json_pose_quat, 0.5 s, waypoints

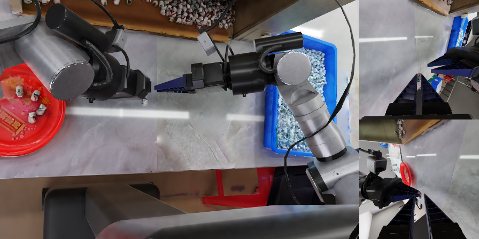R 296 -23 89, -4 83 -55, 2 -55 -83, 25. L 276 13 74, 0 -70 -72, -1 -72 70, 11. Camera 155 200 715, 10 -40 -91, -1 -92 40
{"right": {"position": [0.296, -0.023, 0.089], "rotation": [0.472, -0.882, -0.017, 0.011], "gripper": 0.025}, "left": {"position": [0.276, 0.013, 0.074], "rotation": [0.377, 0.926, -0.005, 0.004], "gripper": 0.011}}

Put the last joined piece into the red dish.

{"right": {"position": [0.296, -0.017, 0.089], "rotation": [0.474, -0.880, -0.018, 0.011], "gripper": 0.026}, "left": {"position": [0.311, 0.021, 0.074], "rotation": [0.476, 0.879, 0.018, 0.013], "gripper": 0.000}}
